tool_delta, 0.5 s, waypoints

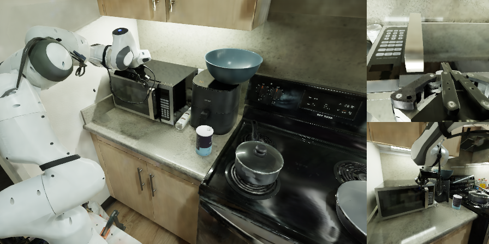R -220 505 1074, 15 91 39, -88 -6 47, 0. Camera 771, 0 58 82, 100 0 0

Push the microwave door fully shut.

R488501510502499499500
